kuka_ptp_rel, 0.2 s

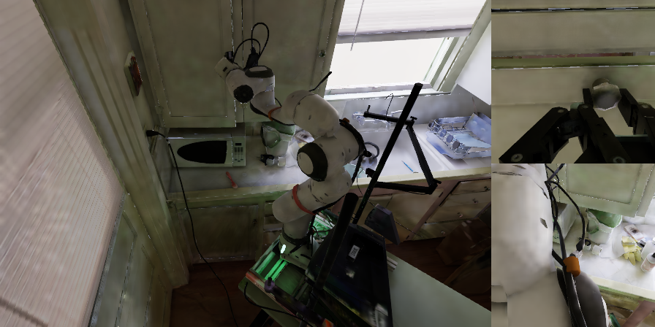R joints -19 -29 0 -120 -91 163 2, 569 -184 721, 81 -58 -3, -2 3 -100, 33. Camera -270 655 1197, 48 -55 -69, -76 -65 0

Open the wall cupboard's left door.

PTP_REL {A1 1.69, A2 -3.60, A3 5.01, A4 -2.22, A5 5.38, A6 -8.68, A7 -2.00}
GRIP(0.0)
